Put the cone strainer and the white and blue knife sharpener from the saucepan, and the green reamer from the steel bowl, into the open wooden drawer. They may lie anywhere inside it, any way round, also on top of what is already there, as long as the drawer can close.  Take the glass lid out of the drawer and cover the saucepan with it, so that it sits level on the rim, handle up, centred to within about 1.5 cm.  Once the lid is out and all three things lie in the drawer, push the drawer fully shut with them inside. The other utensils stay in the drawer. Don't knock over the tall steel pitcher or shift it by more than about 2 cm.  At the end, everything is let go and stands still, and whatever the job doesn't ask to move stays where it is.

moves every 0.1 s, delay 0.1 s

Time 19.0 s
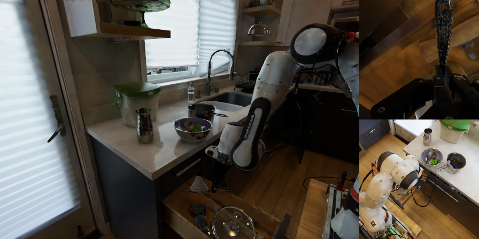C522 R539659412478598497518501402009e602501392

R498509488498497504491
R497509487498497504492
R497509487498497505492
R497508488498497504492
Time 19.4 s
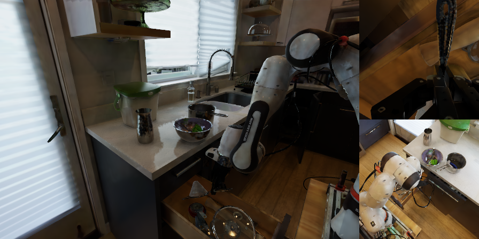C522 R539662412477597496518500402008e602504395

R497505488499497504492
R497502488499498503492
R497499488499498503492
R498498488499498503493
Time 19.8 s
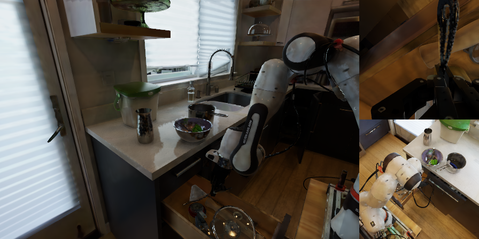C522 R539664412476597496518500402007e601506397

R498498488499497503493
R498497488499497503493
R499497489499498502493
R501497491
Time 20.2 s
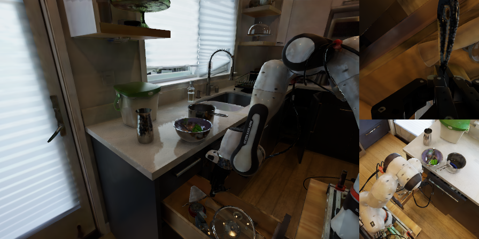C522 R538664411474597495519500402007e601507397

R502497494
R502497496
R502498499
R502498501
